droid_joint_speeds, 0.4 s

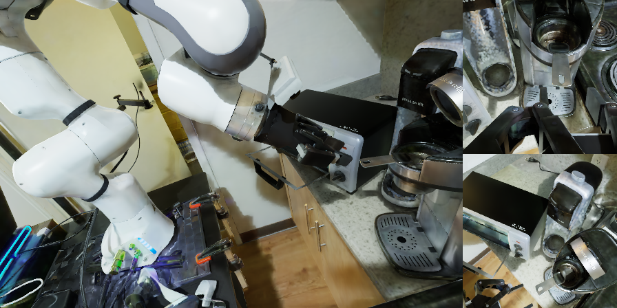R joints -52 -11 32 -142 163 173 20, 490 -207 309, 74 -30 -60, -37 -93 1, 44. Camera 273 -509 588, 6 84 -54, 93 -25 -28

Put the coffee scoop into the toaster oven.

[-0.01, 0.00, 0.01, 0.01, -0.01, 0.01, 0.02, 0.49]
